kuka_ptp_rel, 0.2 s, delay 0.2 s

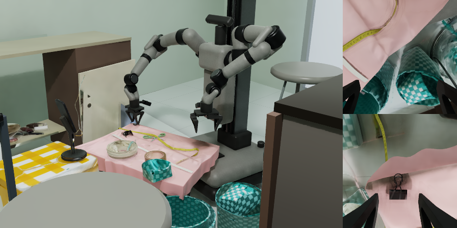R joints -42 74 -64 -100 -91 -54 -15, 310 -342 26, -2 0 -100, -16 99 0, 48. L joints -98 76 -117 -129 -2 21 -49, 242 222 152, 0 0 -100, -94 34 0, 89. Camera 1285 1516 832, -52 -78 -34, -83 55 0

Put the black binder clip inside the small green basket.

R: PTP_REL {A1 0.32, A2 -0.40, A3 0.08, A4 0.37, A5 -0.20, A6 0.14, A7 0.00}
R: GRIP(47.1)
L: GRIP(89.1)
